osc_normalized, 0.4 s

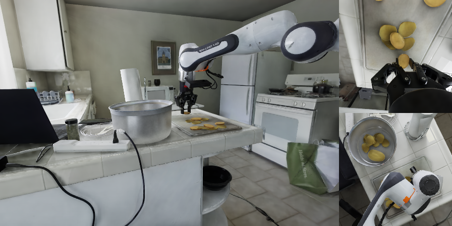R 797 -49 50, 7 -2 -100, 27 96 0, 42. Camera 219 692 243, 67 -71 -21, -73 -68 -3

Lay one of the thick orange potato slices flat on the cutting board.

[0.003, 0.003, 0.004, 0.000, 0.000, 0.000, 0.25]
